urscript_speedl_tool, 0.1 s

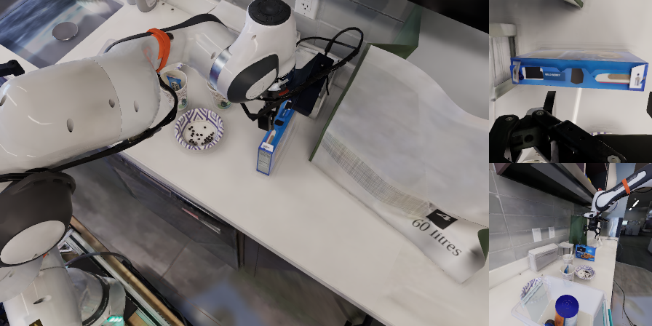R 84 743 517, 13 99 11, -43 15 -89, 88. Camera 974, 0 89 45, 100 0 0

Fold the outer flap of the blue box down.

halt
